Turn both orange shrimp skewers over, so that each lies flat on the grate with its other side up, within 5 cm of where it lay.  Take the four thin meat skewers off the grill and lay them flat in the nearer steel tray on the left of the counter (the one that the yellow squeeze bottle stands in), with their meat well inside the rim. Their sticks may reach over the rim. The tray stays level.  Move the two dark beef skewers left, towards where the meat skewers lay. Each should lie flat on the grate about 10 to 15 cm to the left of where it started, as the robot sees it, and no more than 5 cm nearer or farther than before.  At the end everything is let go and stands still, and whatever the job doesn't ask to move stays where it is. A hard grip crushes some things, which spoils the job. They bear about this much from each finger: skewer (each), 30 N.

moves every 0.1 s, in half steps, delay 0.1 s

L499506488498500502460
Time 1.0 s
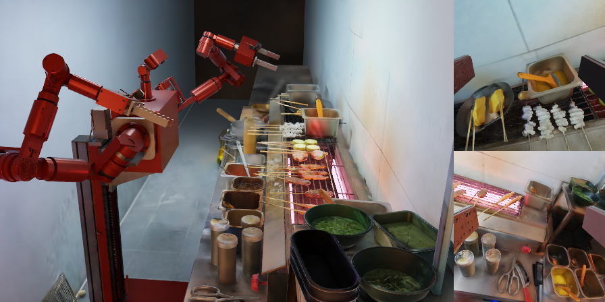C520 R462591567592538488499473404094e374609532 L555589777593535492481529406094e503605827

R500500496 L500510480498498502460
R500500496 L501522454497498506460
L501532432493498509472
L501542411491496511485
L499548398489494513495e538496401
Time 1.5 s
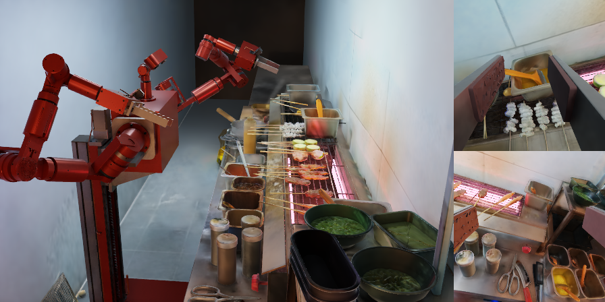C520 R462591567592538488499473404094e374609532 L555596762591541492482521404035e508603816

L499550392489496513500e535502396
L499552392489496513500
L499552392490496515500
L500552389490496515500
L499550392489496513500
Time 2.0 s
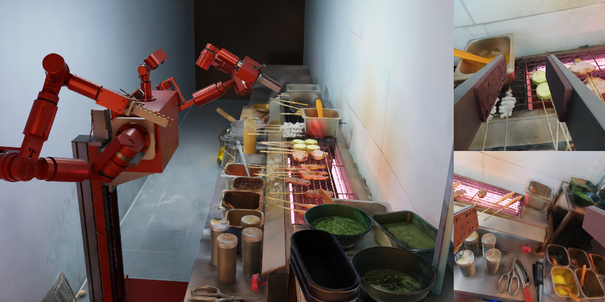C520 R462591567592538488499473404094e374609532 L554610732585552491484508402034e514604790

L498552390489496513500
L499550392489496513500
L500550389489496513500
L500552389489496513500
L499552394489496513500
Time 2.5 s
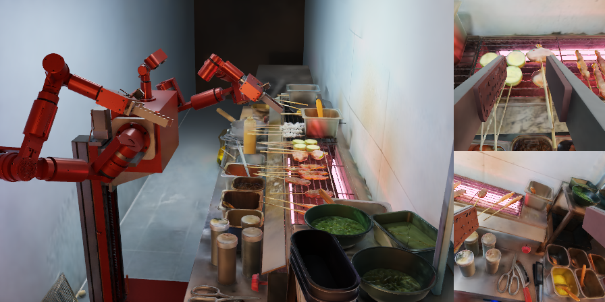C520 R462591567592538488499473404094e374609532 L553624702578562488488495401034e512607767

L499552392489496513500
L501550393489494513500e468494429
L514558408491494513500e474496444
L526566421493496509500
L537568450494498505500
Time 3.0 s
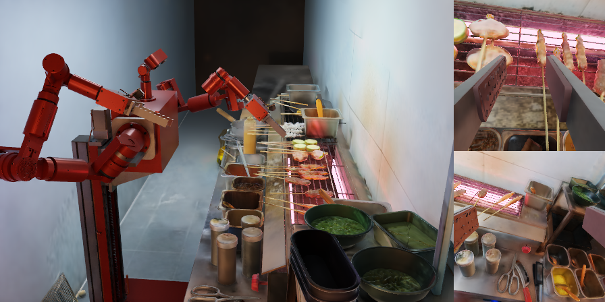C520 R462591567592538488499473404094e374609532 L555640675570569485494485401034e507610750

L543566473
L535546488e502506502
L524526497
L516508502
L506498501
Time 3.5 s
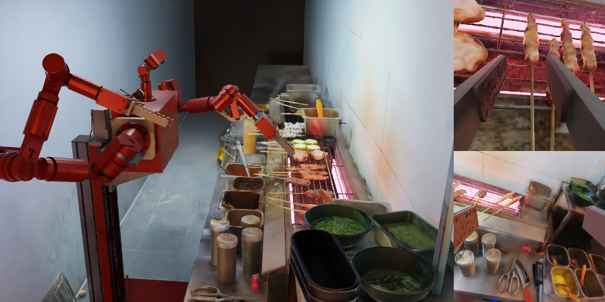C520 R462591567592538488499473404094e374609532 L561652671570570485494484401034e506614747

L504498502
L506498503
L506498503
L504498504
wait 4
L512506497500500498500
L523512491499500494500
L543526485499498490500
L556536482501498486500e491492487
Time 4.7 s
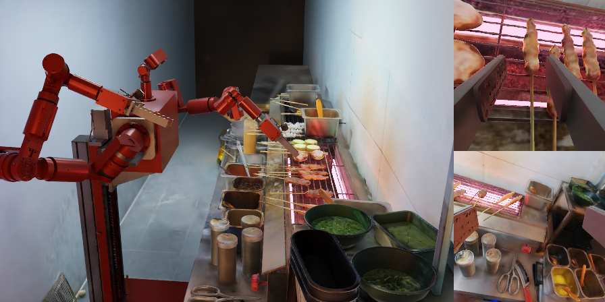C520 R462591567592538488499473404094e374609532 L568654669573567485494484401034e506615747

L551534487501498492500
L540530494
L528518495e493488495
L516512496e498498498
L508506499
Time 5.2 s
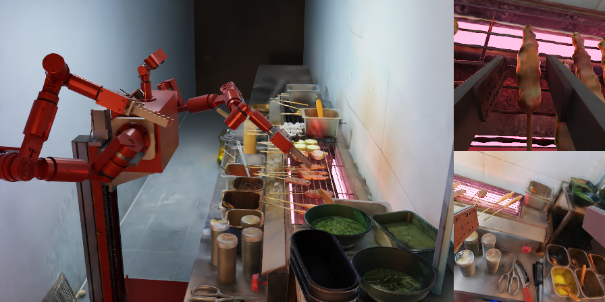C520 R462591567592538488499473404094e374609532 L577662667575564485494484402034e504611744

hold
hold
hold
L500504500500500500493
L500506500500500500493
hold
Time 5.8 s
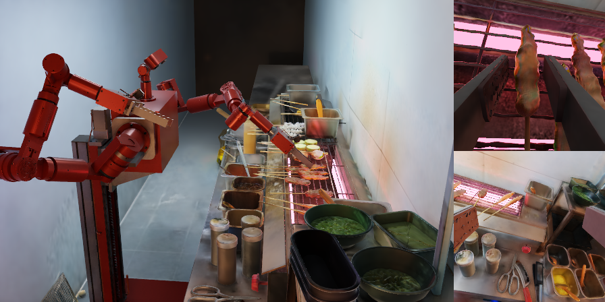C520 R462591567592538488499473404094e374609532 L577662667576564485494484402029e504611744

hold
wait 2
L500504500500500500495
L500506500500500500495
L500504500500500500490
L498502500500500500490
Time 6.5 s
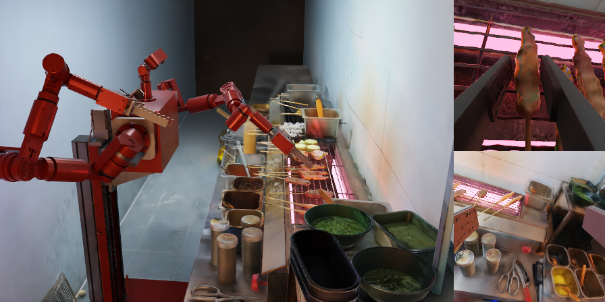C520 R462591567592538488499473404094e374609532 L578662667576563485494484401020e504611744

L498502498498500502490
L500502498498500502492
L498502498500500500493
L498502498500500500495
L500502498500500500495
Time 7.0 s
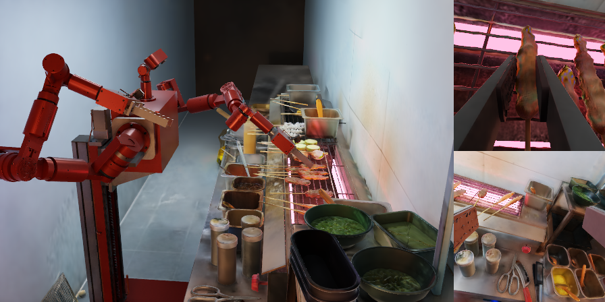C520 R462591567592538488499473404094e374609532 L578662668576563485494484401016e504611745

L498502498500500500505
L496488502
L495474507
L487454509500502502500
L479438510
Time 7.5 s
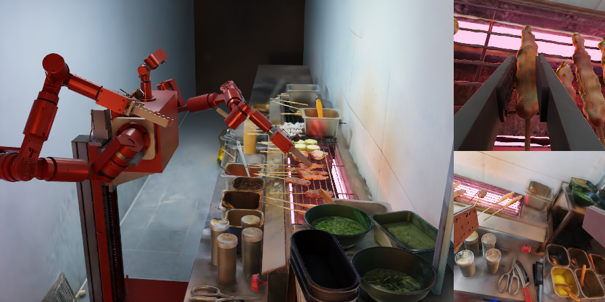C520 R462591567592538488499473404094e374609532 L575659668575565485494484402016e504608747

L472434517500504504500
L464432522501506506500
L462450554501508508500
L461468587503510510500
L461478609503512512500
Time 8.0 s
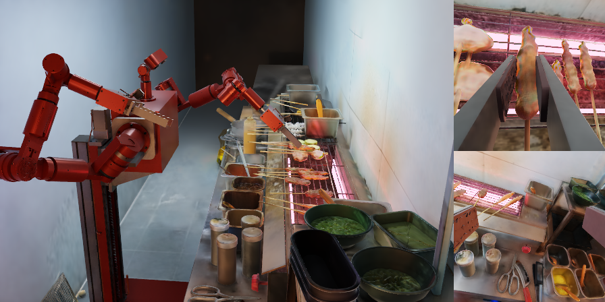C520 R462591567592538488499473404094e374609532 L566645680569570481488485402016e506597762

L456484617503514514500
L459484625502512516500
L461486623502512516500
L465488626501512514500
L465492626501510514500
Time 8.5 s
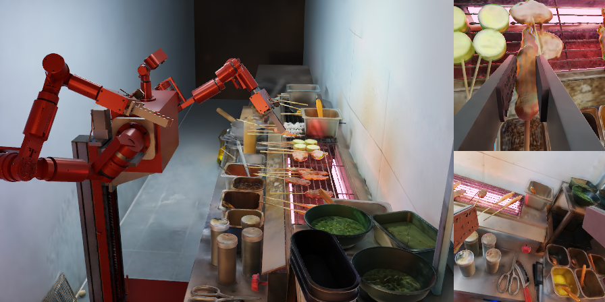C520 R462591567592538488499473404094e374609532 L554641712555579474477485404016e509596796

L471494628501506514500e486534616
L471496626501506512500e479540609
L476500629501506512500
L480500629499504510500
L482504629499502510500
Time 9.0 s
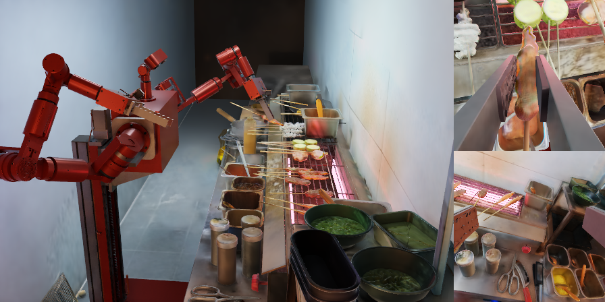C520 R462591567592538488499473404094e374609532 L546640747544585472472483406016e502604826

L486508628499500510500
L487508628499500510500
L488508630499500508500
L486508632499498508500e448548560
L486508630499498510500e453542547
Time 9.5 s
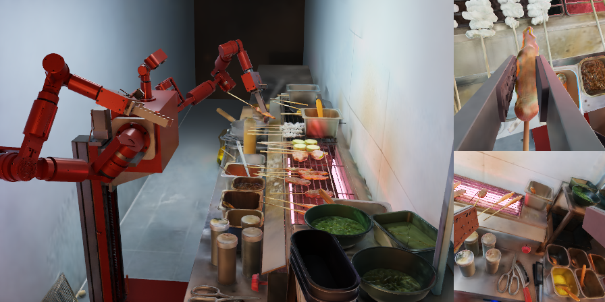C520 R462591567592538488499473404094e374609532 L542642782536589471472481406016e488616848

L485520624499500508500
L481532623497500506500
L475562601492502499500
L469588584487502493500
L464608558485502492500
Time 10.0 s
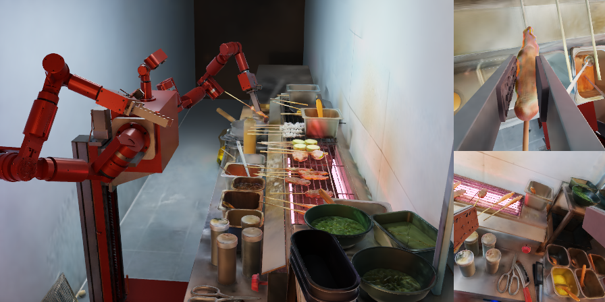C520 R462591567592538488499473404094e374609532 L536655811534587465470475408016e466629861

L464618536485502488500
L462624518484502486500
L460624506485500488500
L463610490489500491500
L466594480491498493500
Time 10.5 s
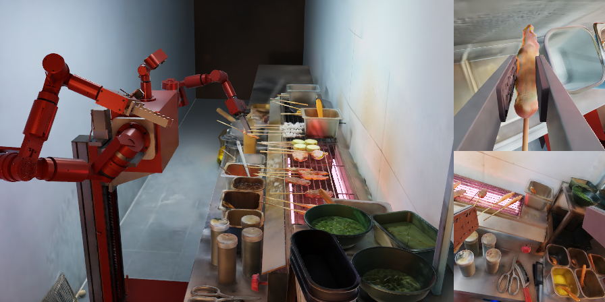C520 R462591567592538488499473404094e374609532 L527686813543577452464466413015e432635867

L476564480493498495500
L487536487e482476498
L495516494e494482501
L494508499
hold
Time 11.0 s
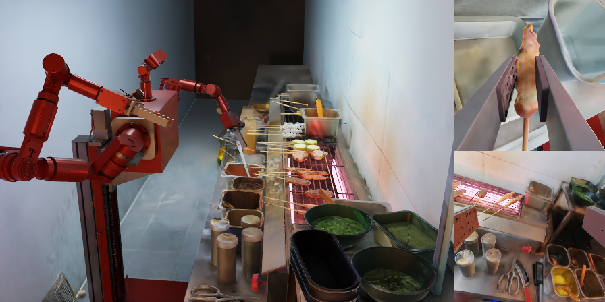C520 R462591567592538488499473404094e374609532 L523696810545574450464464414015e424631866

hold
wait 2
L500514500498500496500
L498526500
L494552499496500496500
L494576497493500493500
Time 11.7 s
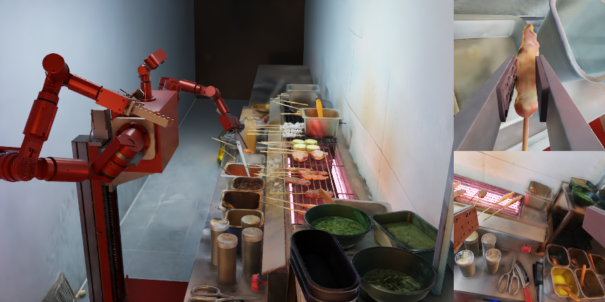C520 R462591567592538488499473404094e374609532 L524701809548571448461464415015e424630866

L494572499493498495500
L496560500
L498544500
L500530498
L500514500
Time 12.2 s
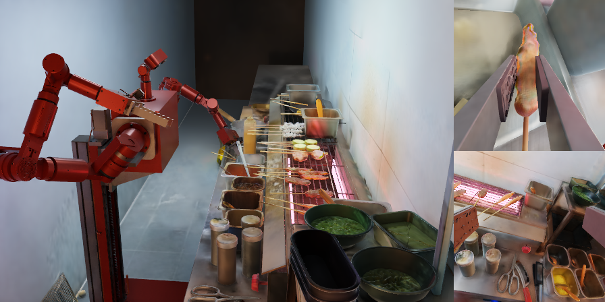C520 R462591567592538488499473404094e374609532 L522715809549568446461462416015e427630867

Le506492501
Le504490502
hold
hold
hold
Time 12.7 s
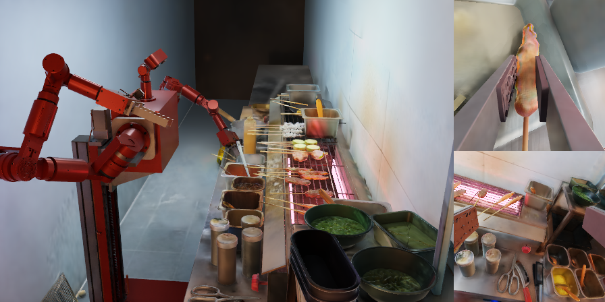C520 R462591567592538488499473404094e374609532 L522716809549569446462462416015e428630867

hold
L498500498498500498517
L500500500498500498517
L500500500500500500506
hold
hold
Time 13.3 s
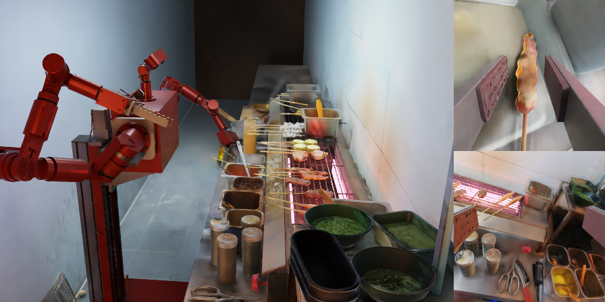C520 R462591567592538488499473404094e374609532 L522716809550568446462461416032e428630867

hold
hold
hold
hold
L496488504
L491476511
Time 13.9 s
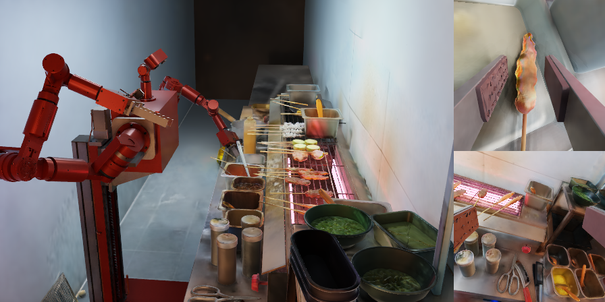C520 R462591567592538488499473404094e374609532 L521716809549568446461462416032e426629866

L486448520502498502500
L481426526502498504500
L503406524509496513500
L528390515517494524500
L539386510521496524500
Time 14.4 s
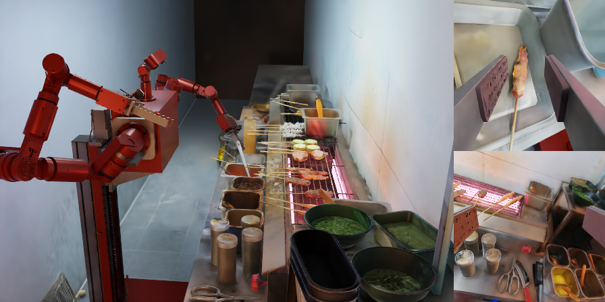C520 R462591567592538488499473404094e374609532 L522694814543577452469463412032e427629865

L541384504520496522500
L542382494516498516500
L545378487513502511500
L542378477511506507500
L539382468508506503500
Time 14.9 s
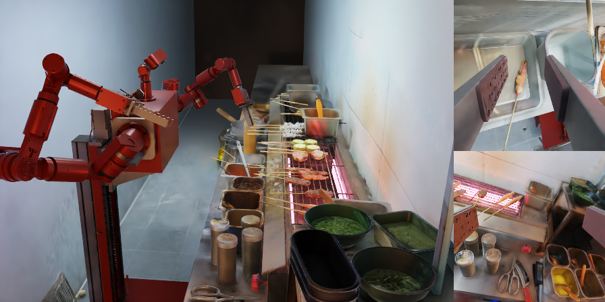C520 R462591567592538488499473404094e374609532 L532663813530589465475472407032e462637862

L538392444506506499500e629454442
L538404420504506496500e612446436
L527440397503502494500
L521468379503500492500
L517484377501502492500
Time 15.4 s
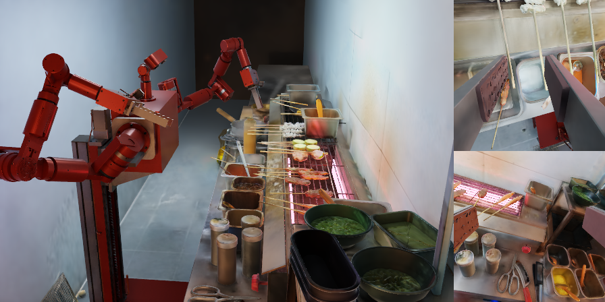C520 R462591567592538488499473404094e374609532 L540643791533589468473477407032e490626847

L515490374501502492500
L515492374501500490500
L514492372501500490500
L513492374501500492500
L513492374501500490500
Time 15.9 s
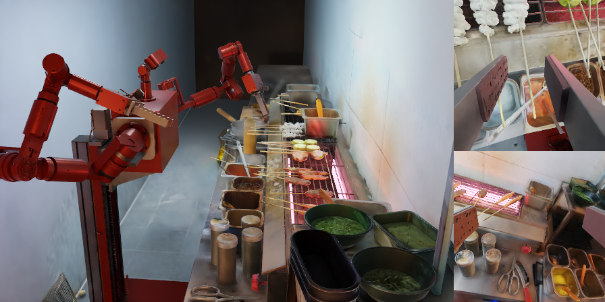C520 R462591567592538488499473404094e374609532 L544641757540586469472479406032e505619829

L511494372501500490500
L509494374501498490500
L507496373501498488500
L502498371501498488500
L501498373499496490500
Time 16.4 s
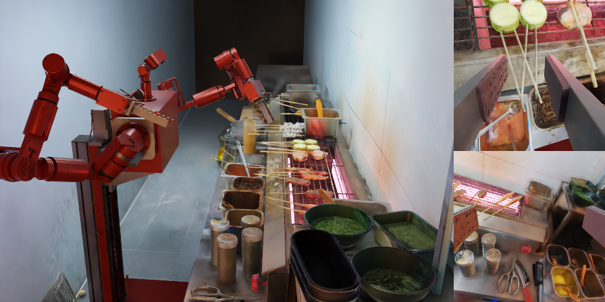C520 R462591567592538488499473404094e374609532 L547640723549582470473482405032e514610803

L499500373499496488500
L496502372499496488500
L495504374499496488500
L492504372499496486500e481490379
L494504372499494486500
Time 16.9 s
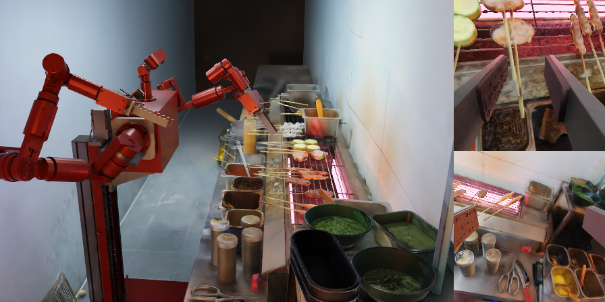C520 R462591567592538488499473404094e374609532 L546640689559575472476483404032e513606773

L504518383499496490500
L511530392499496490500
L524548425499498494500
L537564452e493524469
L532552477e499514488
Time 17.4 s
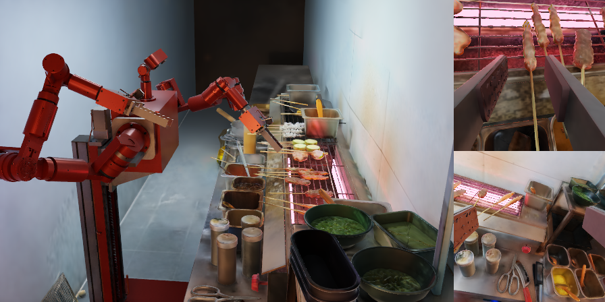C520 R462591567592538488499473404094e374609532 L552650665566570473478484404032e507608752

L519532490
L510514497
hold
hold
hold
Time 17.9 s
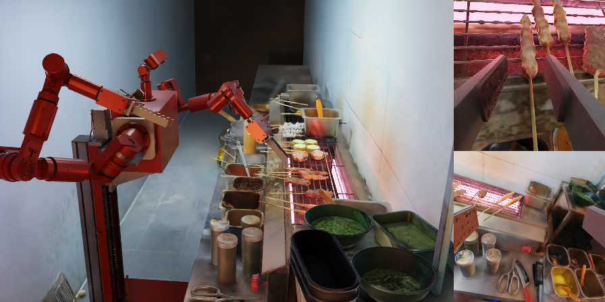C520 R462591567592538488499473404094e374609532 L554654664565571473478484404032e507611750

L512510495
L521520490
L529532487
L535538484500502498500
L527528487
L515518492e497498494
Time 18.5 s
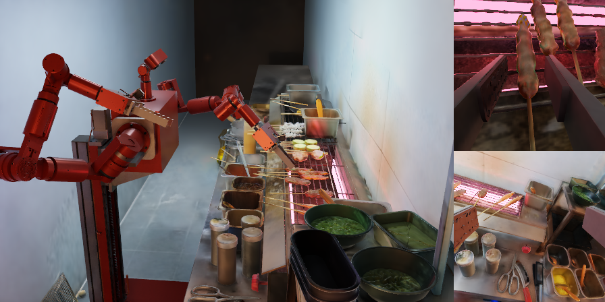C520 R462591567592538488499473404094e374609532 L562662660566570472477484404032e507614748

L506508497e498490498
hold
hold
hold
L500506500498498502495
L500510500498500500495
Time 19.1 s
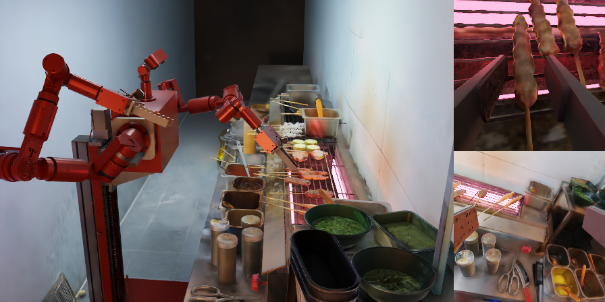C520 R462591567592538488499473404094e374609532 L562662660566570472477484404030e507614748

L500508500500500500490
L500500500500500500490
L500500500500500500490
L500504502500498500490
L500502500500500500492
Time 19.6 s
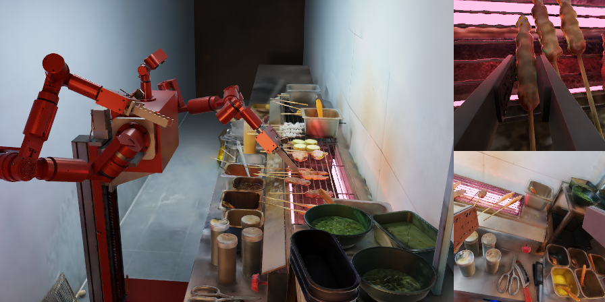C520 R462591567592538488499473404094e374609532 L563662660567569473478483404014e507615748

L500500500500500500493
L500500498500500500494
L500502498500500502495
L498502500500500502495
L498500500500500500505
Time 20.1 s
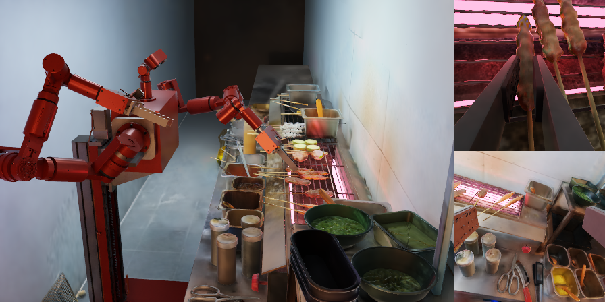C520 R462591567592538488499473404094e374609532 L563662660566570473477484404011e507615748

hold
hold
hold
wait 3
L498488502
L494476505
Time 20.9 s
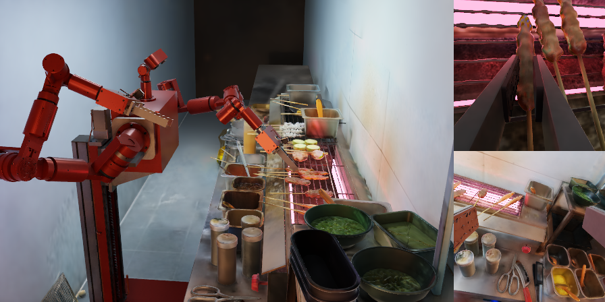C520 R462591567592538488499473404094e374609532 L563662660566570473478484404011e507613749

L493454513
L494440519500502500500
L495432531500502502500
L496430539500502504500
L489450568503502506500e513454567
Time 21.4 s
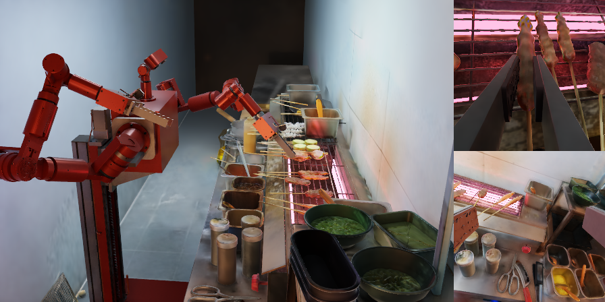C520 R462591567592538488499473404094e374609532 L560648667564572472476484404011e508606757

L484470594503504508500e522464594
L482478615503504510500
L479484623503504510500
L479486625503504510500
L479486625501504510500
